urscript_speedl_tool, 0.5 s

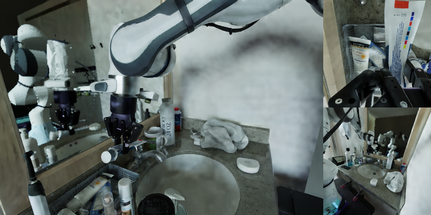R -131 239 428, -12 99 -7, 86 7 -51, 30. Camera 414, -1 26 97, 100 4 0

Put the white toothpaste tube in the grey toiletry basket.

speedl(in_tool([-0.072, -0.025, 0.079, -0.16, 0.00, -0.01]), a=5)
rq_move(254)
